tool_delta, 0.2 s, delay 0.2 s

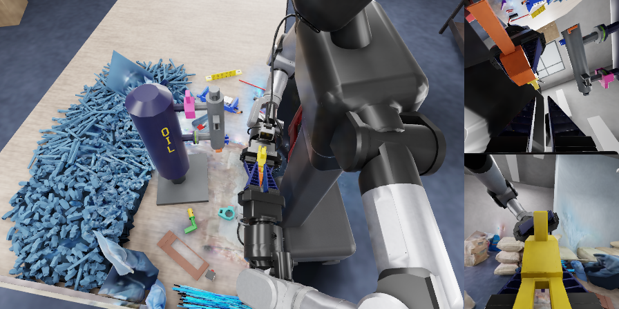R 72 652 323, -14 -34 -93, -98 -6 17, 24. L 76 590 334, 0 -4 100, -91 -42 -2, 24. Camera 887, 0 85 53, 100 0 0

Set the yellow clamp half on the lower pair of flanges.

R500500499501500500476 L506495504516505470499
